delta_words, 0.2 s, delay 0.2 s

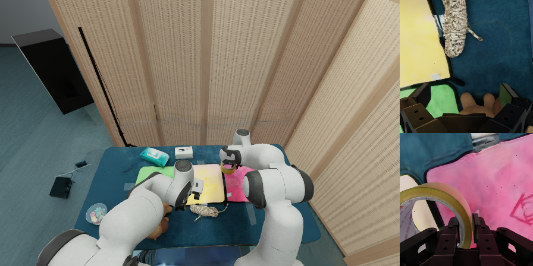R 245 1052 707, 2 100 1, 96 -2 -28, 14. L -62 973 442, -2 100 1, -17 1 -99, 85. Camera 1159, 1 72 69, 100 -2 0

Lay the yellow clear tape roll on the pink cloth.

R right 55 up 13 near 3 ccw 7 tipleft 1 close 14 L right 62 down 38 away 9 tipnear 1 cw 2 tipright 1
